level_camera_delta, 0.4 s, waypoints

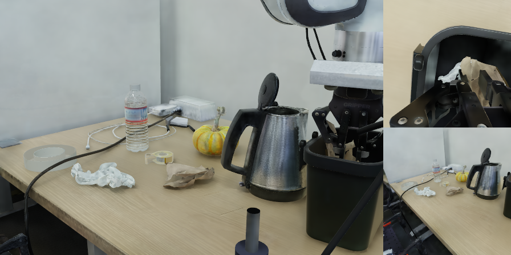R 265 246 618, 0 100 0, -89 0 46, 22. Camera 384, 0 29 96, 100 0 0

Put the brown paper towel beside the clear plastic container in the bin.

R500514500500499500479
